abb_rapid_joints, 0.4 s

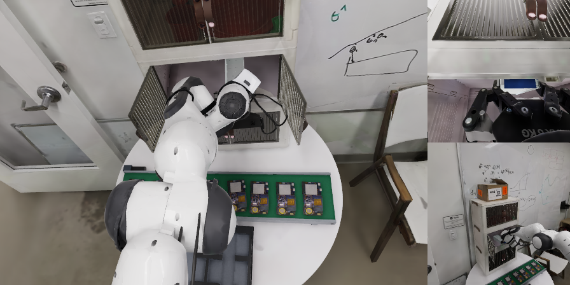R joints -4 63 9 -69 49 178 -60, 891 -27 313, 72 10 -69, -14 99 0, 71. Camera 166 -185 1166, 50 20 -84, 14 -98 -15
MoveAbsJ [-4.4,63.0,8.7,-69.3,48.7,177.6,-60.0], vmax, fine, tool0;
g_MoveTo 71.4;

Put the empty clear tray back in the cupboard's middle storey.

MoveAbsJ [-5.4,65.2,10.3,-67.1,48.5,177.9,-61.7], vmax, fine, tool0;
g_MoveTo 39.8;
